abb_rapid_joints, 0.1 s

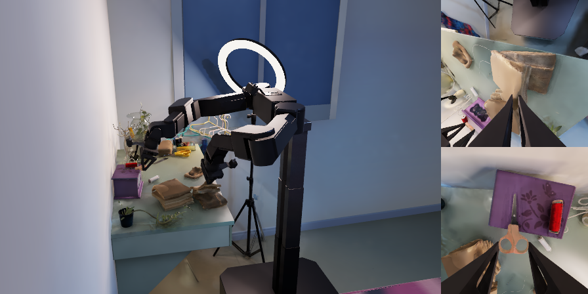R joints -81 4 87 -69 -81 -63 69, 694 13 129, 34 -1 -94, 4 -100 2, 51. L joints 91 -57 -104 125 -25 -52 18, 438 175 101, 8 -41 -91, -15 89 -42, 8. Torso joints 20. Base. Camera 719 1665 807, -20 -92 -34, -98 22 0
T_ROB_R: MoveAbsJ [-80.8,3.9,87.3,-69.2,-80.7,-62.9,69.4], vmax, fine, tool0;
T_ROB_R: g_MoveTo 50.6;
T_ROB_L: MoveAbsJ [90.7,-56.7,-104.3,125.1,-24.8,-51.9,17.8], vmax, fine, tool0;
T_ROB_L: g_MoveTo 8.5;
Set_torso [20.0];
Set_base [0.0,0.0,0.0];

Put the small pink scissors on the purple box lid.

T_ROB_R: MoveAbsJ [-80.8,2.5,86.7,-65.1,-80.7,-61.3,68.1], vmax, fine, tool0;
T_ROB_R: g_MoveTo 40.0;
T_ROB_L: MoveAbsJ [89.6,-58.3,-105.6,125.2,-28.4,-49.3,19.3], vmax, fine, tool0;
T_ROB_L: g_MoveTo 0.0;
Set_base [0.0,0.0,0.2];
